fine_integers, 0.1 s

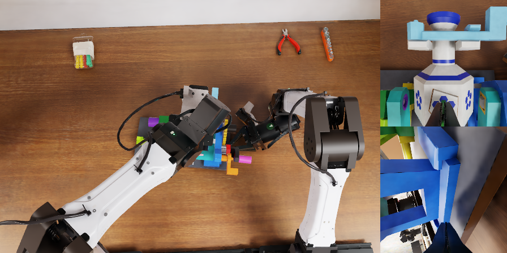R 305 -101 31, -26 89 -37, 0 -38 -93, 0. L 333 10 175, 59 -8 -80, -13 -99 0, 3. Camera 33 35 906, 36 -2 -93, -4 -100 1
30496,-10109,3103,-19458,-1763,2610,0,33307,1003,17542,29318,-1960,9776,293

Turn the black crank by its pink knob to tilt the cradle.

30491,-10112,3097,-19460,-1765,2611,0,33250,982,17094,29381,-1964,9755,0
